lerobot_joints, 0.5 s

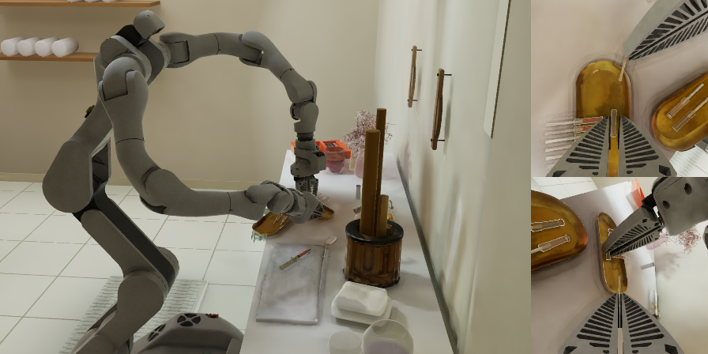R joints -33 -34 -40 -88 -36 22 28, 543 76 41, 41 78 -47, 53 22 82, 2. L joints -45 41 119 -93 -88 58 -5, 499 180 18, 6 -8 -100, -80 -60 1, 14. Camera 552 -1767 836, -10 93 -34, 99 10 0
{"right_j1.pos": -33.2, "right_j2.pos": -33.8, "right_j3.pos": -39.8, "right_j4.pos": -87.9, "right_j5.pos": -35.9, "right_j6.pos": 22.4, "right_j7.pos": 28.1, "right_grip.pos": 2, "left_j1.pos": -44.6, "left_j2.pos": 41.3, "left_j3.pos": 118.9, "left_j4.pos": -92.7, "left_j5.pos": -87.6, "left_j6.pos": 58.2, "left_j7.pos": -4.9, "left_grip.pos": 11}

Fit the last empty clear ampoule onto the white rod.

{"right_j1.pos": -33.2, "right_j2.pos": -33.8, "right_j3.pos": -39.8, "right_j4.pos": -87.9, "right_j5.pos": -35.9, "right_j6.pos": 22.4, "right_j7.pos": 28.1, "right_grip.pos": 0, "left_j1.pos": -44.8, "left_j2.pos": 41.4, "left_j3.pos": 119.1, "left_j4.pos": -92.9, "left_j5.pos": -87.1, "left_j6.pos": 57.9, "left_j7.pos": -4.8, "left_grip.pos": 11}
